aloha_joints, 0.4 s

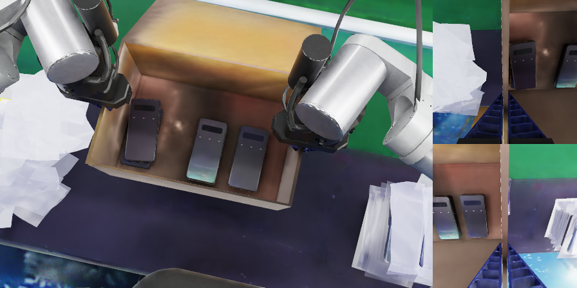R joints -91 -55 67 -98 -97 92 -26, 361 -131 274, -2 0 -100, 1 -100 0, 9. L joints -70 68 -46 -101 90 101 40, 365 237 273, -3 -1 -100, 0 -100 1, 9. Camera 191 -9 1042, 18 4 -98, 21 -98 0
[-1.219, 1.181, -0.811, -1.764, 1.570, 1.762, 0.695, 0.08, -1.592, -0.964, 1.174, -1.702, -1.701, 1.611, -0.448, 0.09]

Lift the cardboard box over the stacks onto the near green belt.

[-1.359, 1.059, -0.894, -1.483, 1.501, 1.737, 0.830, 0.00, -1.631, -0.885, 1.185, -1.430, -1.645, 1.608, -0.626, 0.00]
